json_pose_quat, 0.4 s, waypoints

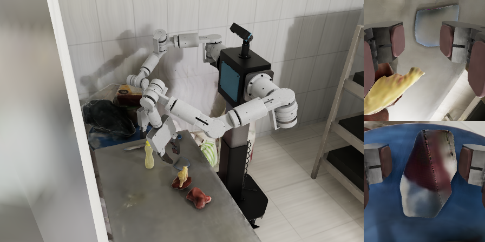R 515 -276 -147, -2 -1 -100, 88 48 -2, 91. L 509 226 102, -31 -19 -93, -79 -50 36, 53. Camera 909 1477 1232, -28 -78 -56, -94 34 0
{"right": {"position": [0.515, -0.276, -0.147], "rotation": [0.004, -0.510, -0.860, 0.008], "gripper": 0.091}, "left": {"position": [0.509, 0.226, 0.102], "rotation": [0.162, 0.861, -0.473, -0.091], "gripper": 0.053}}

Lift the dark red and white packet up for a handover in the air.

{"right": {"position": [0.515, -0.275, -0.152], "rotation": [0.004, -0.512, -0.859, 0.010]}, "left": {"position": [0.508, 0.223, 0.101], "rotation": [0.164, 0.859, -0.476, -0.090]}}
